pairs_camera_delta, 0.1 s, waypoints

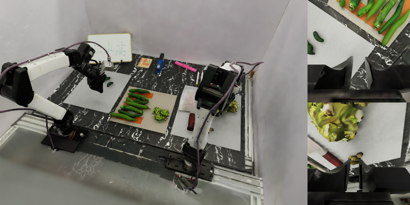R 310 48 986, 6 66 75, 76 46 -46, 22. L -268 -74 1041, 56 44 70, 30 69 -66, 28. Camera 829, -1 -69 -72

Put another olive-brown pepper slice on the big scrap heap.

R: position x=+14 y=-82 z=+39 rotation rx=+1.9 ry=-4.4 rz=-7.1 grip=-4 | L: position x=+0 y=+0 z=+0 rotation rx=+0.1 ry=-0.3 rz=-0.1 grip=+1
